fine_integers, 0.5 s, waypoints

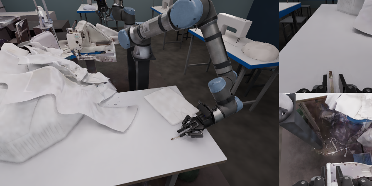R 245 8 334, -11 40 -91, 99 -6 -15, 21. L -53 945 -7, 90 8 -42, 9 -100 0, 22. Camera 251 1348 616, -17 -77 -62, -98 21 0
24508,820,33433,-20306,-18426,-2702,2106,-5265,94524,-705,-26101,-1151,-16662,2220

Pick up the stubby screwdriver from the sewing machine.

24487,812,33422,-20256,-18457,-2768,2195,-6219,94525,2857,-26122,-1156,-16612,2163
